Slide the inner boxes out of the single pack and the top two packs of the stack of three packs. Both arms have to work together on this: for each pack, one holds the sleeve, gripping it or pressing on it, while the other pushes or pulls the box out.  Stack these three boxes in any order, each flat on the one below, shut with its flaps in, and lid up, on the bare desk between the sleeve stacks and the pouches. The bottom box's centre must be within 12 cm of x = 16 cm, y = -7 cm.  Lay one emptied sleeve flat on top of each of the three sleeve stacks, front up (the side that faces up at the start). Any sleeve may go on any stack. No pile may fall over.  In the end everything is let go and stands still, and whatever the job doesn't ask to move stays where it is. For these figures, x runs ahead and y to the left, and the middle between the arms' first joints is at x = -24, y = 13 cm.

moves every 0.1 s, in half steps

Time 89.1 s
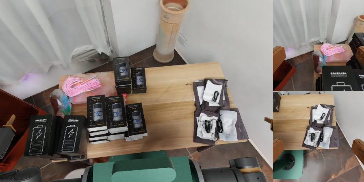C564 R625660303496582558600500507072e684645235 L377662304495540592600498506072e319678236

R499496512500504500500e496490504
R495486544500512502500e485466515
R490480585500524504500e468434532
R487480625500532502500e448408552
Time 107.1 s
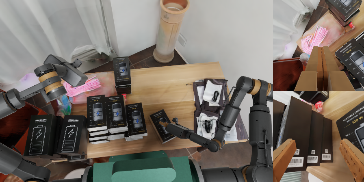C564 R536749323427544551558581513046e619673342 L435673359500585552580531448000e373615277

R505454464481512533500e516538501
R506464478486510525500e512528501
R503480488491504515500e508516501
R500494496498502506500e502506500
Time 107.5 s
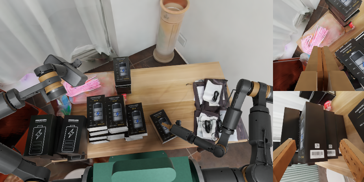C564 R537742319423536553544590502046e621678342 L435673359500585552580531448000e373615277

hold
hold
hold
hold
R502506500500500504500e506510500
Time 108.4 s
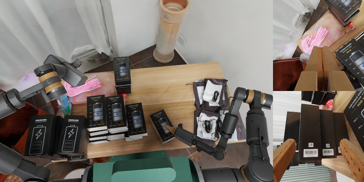C564 R542753317418520553524597500046e627698340 L435673359500585552580531448000e373615277

R558576446491498533500e543630463
R559570432490494529500e539616457
R551554434490494523500e531588458
R534532454493496514500e520554471
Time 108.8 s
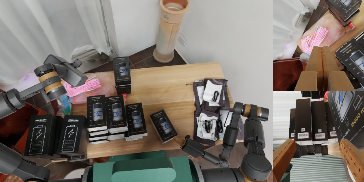C564 R553765305413506549504600494046e635720332 L435673359500585552580531448000e373615277

R513514483e507518488
hold
hold
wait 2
L516512503498504502500e511498509
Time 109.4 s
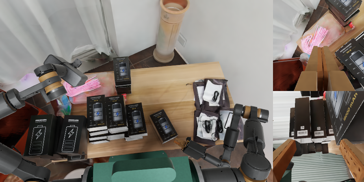C564 R554766304413505549502600493046e635722331 L435673359500586552579532448000e375615278

L561546513490516501500e546498532
L617588521484528501500e588500557
L657628520480534500500e625510574
L680656510478538498500e650526582
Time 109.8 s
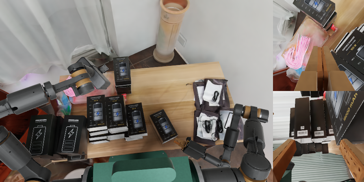C564 R554766304413505549502600493046e635722331 L464694363512591539565523427000e395617290

L689670496480540497500e661546576
L682672484484538495500e658560564
L658656474488534495500e639566547
L621624469492526495500e608560530
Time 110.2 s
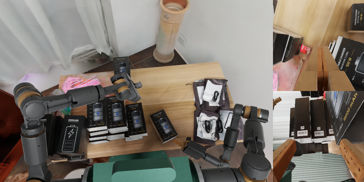C564 R554766304413505549502600493046e635722331 L501728359525594525543512411000e424627302

L572576475496514498500e565538515
L525530490e524514504
L504506498
hold
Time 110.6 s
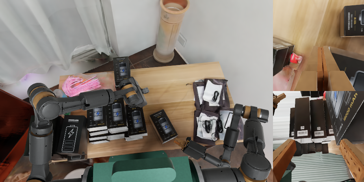C564 R554766304413505549502600493046e635722331 L507735357526594522539511409000e433633303

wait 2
L512516499502504500500e514510503
L542560497506512504500e556536506
L577610486509522511500e602568504
L603640464511530513500e625592493
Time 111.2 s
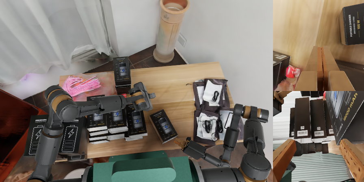C564 R554766304413505549502600493046e635722331 L520751356525593525528518406000e446641303

L609644442511536511500e624598481
L595624433509534509500e600586473
L560580448506520504500e562558479
L522532476502508502500e523522490
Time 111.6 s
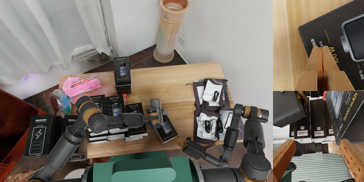C564 R554766304413505549502600493046e635722331 L536772344526593525508524403000e464657300

L502506496
hold
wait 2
R500502500
R500504500
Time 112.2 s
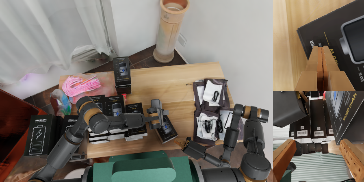C564 R554766304413505549502600493046e635722331 L537772345526593526507525403000e465657299

R500504500 L500502500
R500504500
R500506500 L500502500
R500506500 L500504500
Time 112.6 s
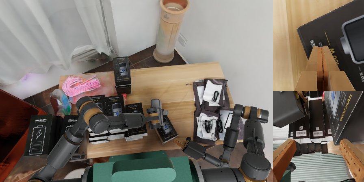C564 R555767304413505549502600493046e635723331 L536773345526593526507525403000e465657299

R500504500 L500504500
R500504500 L500502498
R500506500 L502502498
R500506500
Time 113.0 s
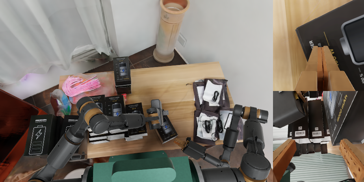C564 R555768304413506549502600493046e635723330 L537773345526593526507525403000e465658299

R500504500 L500504500
R500504500
R500504500
R500504500 L500504500
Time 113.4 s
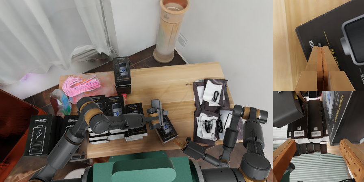C564 R555769304413506549502600493046e635724330 L537773345526593526507525403000e465658299

R500504500 L500506500
R500506500 L500506498
R500506500 L500504500
R500504500 L500504500
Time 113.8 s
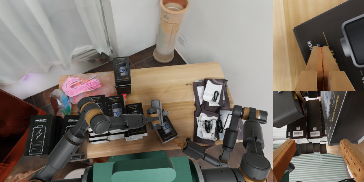C564 R555770304413506549502600493046e635724330 L537774345526593526507525403000e465658299

R500504500 L500506500
R498504500 L500506500
R500500500 L500500500
R500500500 L500500500
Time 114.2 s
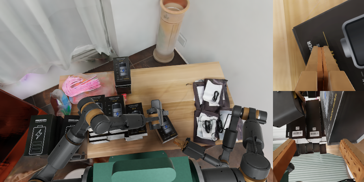C564 R555771304413505549502600493046e635725330 L537775345526593526507525403000e466659299

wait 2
R497508508 L496504496500500500505
R493514516 L494508494
R491508519 L494506496
R488500523 L498502498
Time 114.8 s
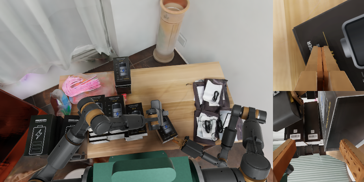C564 R553773307413506549502600493046e634724331 L537775345527593527507526404000e466658299

R493498517
R493500517 L498504498
R488500521 L498504498
R491498519
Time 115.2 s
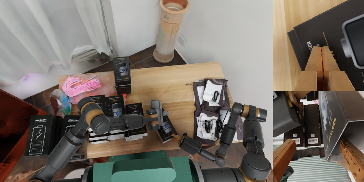C564 R551772311413505549502600493046e633721332 L537775345527593527507526404000e466658299

R491500519502500498500
R488500523
R493498516
R498498502500490496500 L498492504
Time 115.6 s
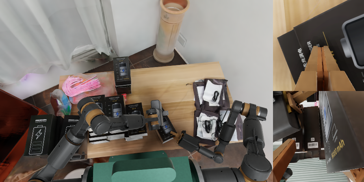C564 R549772315412506548504600494046e632717334 L537775345526593527507526404000e466658299

R498500496500478494500 L499482510
R500498498502480496500 L501480510
R500496498500482496495 L495486516
R500496496496480496495 L488494521
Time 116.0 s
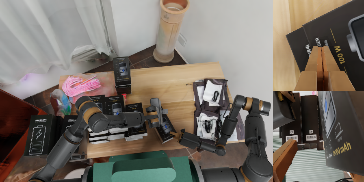C564 R549772314406509534508599494042e631708337 L535772347526593526507525403000e464658301

R500494498496480498493 L486496523
R500496500500488498494 L491496513
R500496498500488500490 L491500513
R500496494496482500492 L487504519
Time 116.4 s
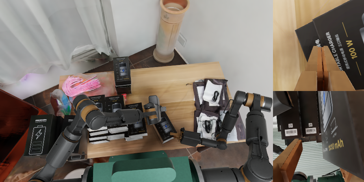C564 R549771312403511522509599492031e629701339 L533772350526593526507525403000e461658303

R500496496496484500500 L487504517
R500498498500492500490 L493502510
R500500500500498500495
R500500500500500500490
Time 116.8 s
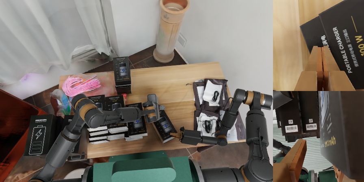C564 R549771312402511516510599492021e627698340 L532772352526593526507525403000e460659304

R500500500500500500495
R500500500500500500491
R500500500500500500491
R500500500500500500493
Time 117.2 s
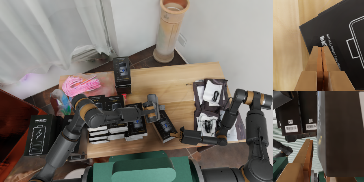C564 R549771312402511516510599492007e627698340 L532772352526593526507525403000e460659304

R500500500500500500495
R500500500500500500495
hold
hold
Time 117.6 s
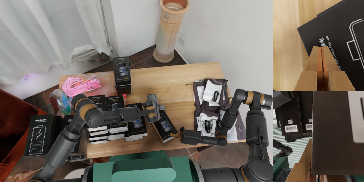C564 R549771312402511516510599492002e627699340 L532772352526593526507525403000e460659304

hold
R490500497500508500505
R481500493500514502500 L500502500
R479500488498512502500
R483500491498510502500
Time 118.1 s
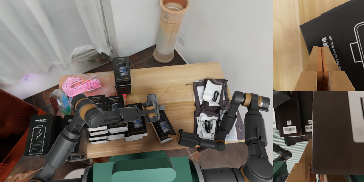C564 R546771310403511524509599491002e627703339 L532772352526593526507525403000e460659304

R484500493498510502500 L500502500
R486500495500510502500
R486500495500508502500 L500502500
R486502495500508502500 L500502500
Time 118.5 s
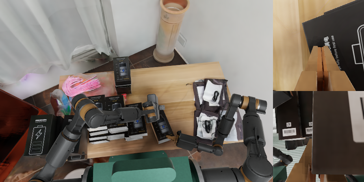C564 R543771310405510530507599490002e627708338 L532773352526593526507525403000e460659304

R488500495500508502500 L500502500
R490500495498506502500 L500502500
R490500497498504502500 L500504500
R490500497500504500500
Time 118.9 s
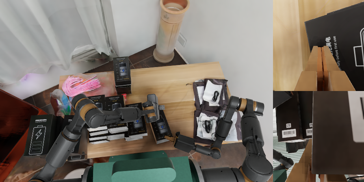C564 R541771309407509535505599489002e626713337 L531773353526593526507525403000e460659304

R494500498
R494500498500504502500
R494500498 L500502498
R494500498500504500500
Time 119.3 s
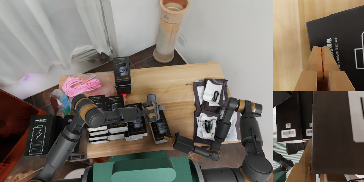C564 R540771308408508537505599489002e626716337 L532773353526593526507525403000e460659304

R494498500
R494500498500502502500 L500502500
R494500498
R496500498500502500500
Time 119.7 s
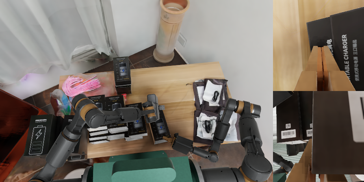C564 R538771308408508539504599489002e625718336 L532773353526593526507525403000e460659304

R496500500500504500500 L500502500
R494500500
R494500498500502502500
R496500498
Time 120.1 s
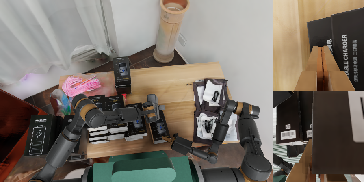C564 R537771308409507541503599488002e624720336 L532773353526593526507525403000e460659304

R496500500500504500500 L500502500
R496500500
R494500498500502500500
R496500500 L500502500
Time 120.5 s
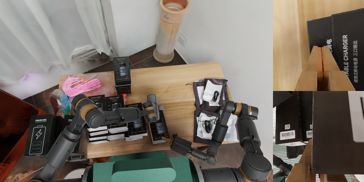C564 R537771308410507543503599488002e624721335 L531774353526593526507525403000e460660304

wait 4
L500502500
L500504500
L500506500
L500506500
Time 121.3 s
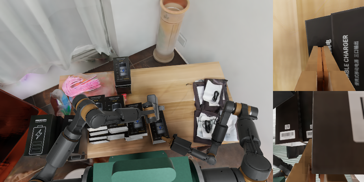C564 R537771308410507543502599488002e624722335 L531775353526593526507525403000e460660304

L500504500
L500504500
L500504500
L500506500
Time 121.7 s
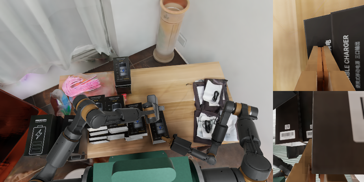C564 R537771308410507543503599488002e624722335 L532775353526593526507525403000e461661304

L500500500
L500500500
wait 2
L498502498
hold
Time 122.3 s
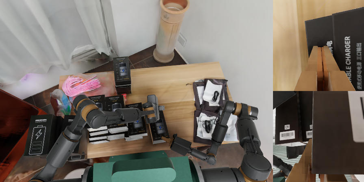C564 R537771308410507543503599488002e624722335 L532775353526593526507525404000e461661304

L498502498
L498504498
L496504496
L496504496
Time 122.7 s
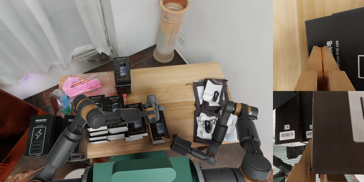C564 R537771308410507543503599488002e624722335 L532775353527593527507526404000e461660304

L498504498
hold
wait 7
R501500488 L498502498
R504500476502502502500 L498502498
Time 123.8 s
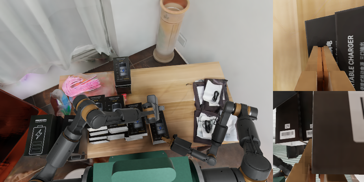C564 R537771307410507544502599489002e624723334 L532775353527593527507526404000e461660304

R506502472 L498502496
R504502470 L498504496
R504502472502498500500 L498504498
R501502484
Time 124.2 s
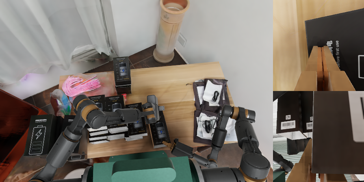C564 R538771301410506544502600490002e623729332 L532776353527593527507526404000e461660304

R501502482
R504502474
R504502472 L498502498
R504502472502500500500
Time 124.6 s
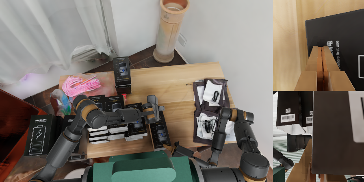C564 R538771296410505544501600491002e623732330 L532776353527593527507526404000e461660304

R506502472 L498502496
R503502482 L498502498
R501502482
R504500476502500500500 L498502498
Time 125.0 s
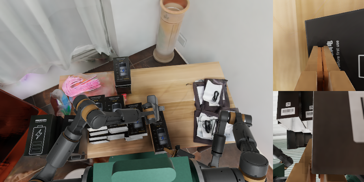C564 R539772291410505544501600492002e622737327 L532776352527593527507526404000e461660304

R504502472
R504502472 L498502498
R504502472
R503502482
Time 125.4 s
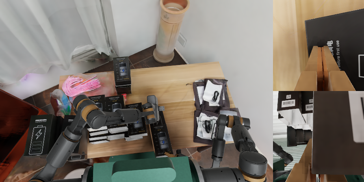C564 R540772286410504544501600493002e622742324 L532776352527593527507526404000e461660304

R503502484502500500500 L498502498
R504500476
R504502472 L498504498
R504502472
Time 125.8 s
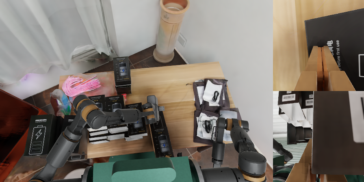C564 R541772281410504544501600494002e621746321 L532776352527593527507526404000e461660304

R504502472
R501500482
R501500482
R504500476
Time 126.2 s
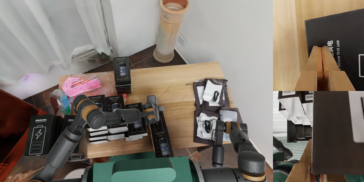C564 R541772277410504544501600494002e621749317 L532776352527593527507526404000e461660304

R504500472502500502500 L498502498
R504502472
R504502472
R503500482
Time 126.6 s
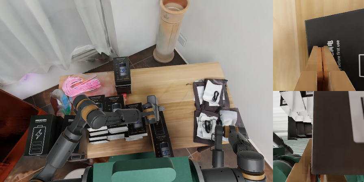C564 R542772271410503544500600495002e620754313 L532776352527593527507526404000e461660304

R503500482
R504500476
R504500472 L498502496
R504500472
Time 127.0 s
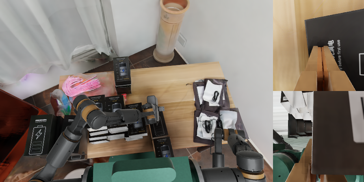C564 R543772266410503544500600495002e620757309 L532776352526593527507526404000e461660304

R504500472
R503500482
R504484496 L500484500
R506466502 L500466500
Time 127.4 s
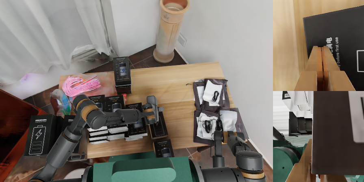C564 R544771263410502544500600495002e620759306 L531776351525593526507525403000e461660304

R512440505 L500440502
R515418509 L498418504
R508416521 L489412511
R502418532 L481412517
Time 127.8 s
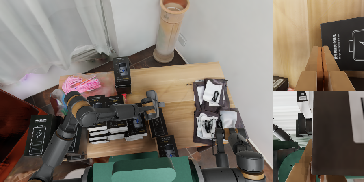C564 R546752267410502544500600495002e621755311 L529758353525593526507525403000e454649304

R493424544 L474416522
R486430551 L470420526
R484432557 L468422528
R479434561 L466422530
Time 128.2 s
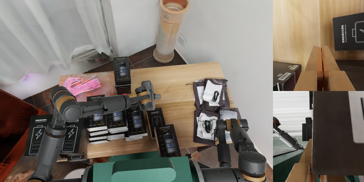C564 R543737278410502544500600495002e621744321 L522741358525593526507525403000e444641305

R477436560 L464424529
R477438560 L464426529
R477438562 L464426531
R477438564 L464424531
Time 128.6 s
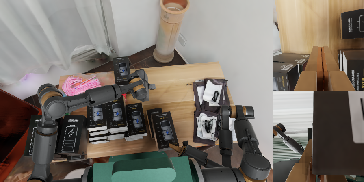C564 R538723291410503544500600494002e622725333 L513725364525593526507525403000e434636306

R482448551 L472438524
R487460539 L479454518
R494480522 L489476509
R500492506 L498496502
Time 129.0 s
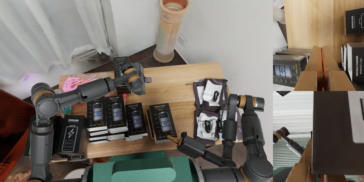C564 R536716298410502544500600495002e624708339 L509717367525593526507525403000e430634306

hold
hold
R494504502e490502501
R476512504500498498500e471486510
R453518509498494498500e448464518
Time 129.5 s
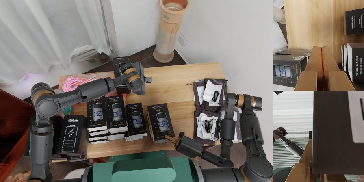C564 R532719299410504543502600494002e619706340 L509717367525593526507525403000e430634306

R437520517498494500500e432442521
R426518528e418432520
R419510536498500500500e413422513
R419500540496502500500e417420506
